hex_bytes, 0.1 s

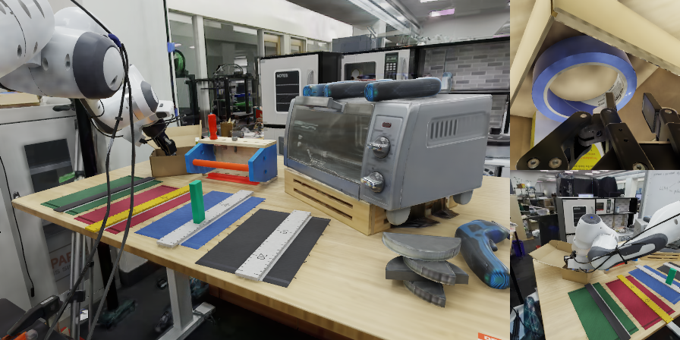R -314 256 1133, 21 87 45, -67 -21 71, 28. Camera 305, -1 28 96, 100 5 0

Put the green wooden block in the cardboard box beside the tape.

7AE82775B800800800AB4
